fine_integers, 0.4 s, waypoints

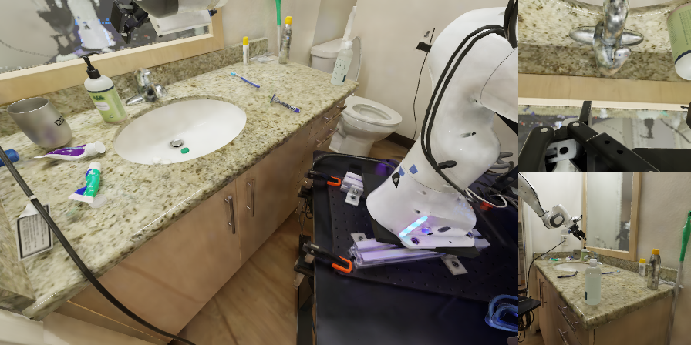R 696 -229 217, 61 -32 -72, 46 89 0, 88. Camera 301 341 369, 9 -69 -71, -99 -17 4
69619,-22869,21730,5703,23213,-2268,8797

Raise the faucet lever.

69756,-22990,21519,5696,23219,-2342,8805
